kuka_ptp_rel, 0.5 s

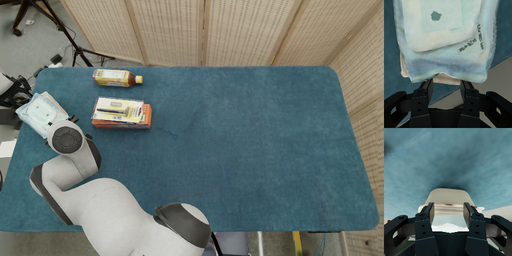R joints 62 69 -9 -57 29 167 113, 525 500 80, 36 57 -74, -85 53 0, 42. L joints 40 53 -9 -68 8 122 107, 637 679 90, 3 2 -100, -85 53 -1, 40. Camera 246 -19 852, 37 2 -93, 6 -100 0

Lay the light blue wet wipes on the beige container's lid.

R: PTP_REL {A1 -0.01, A2 2.85, A3 -0.39, A4 3.10, A5 -0.22, A6 -0.23, A7 1.51}
R: GRIP(42.2)
L: PTP_REL {A1 -0.02, A2 1.62, A3 0.10, A4 0.95, A5 0.16, A6 0.67, A7 0.03}
L: GRIP(40.3)
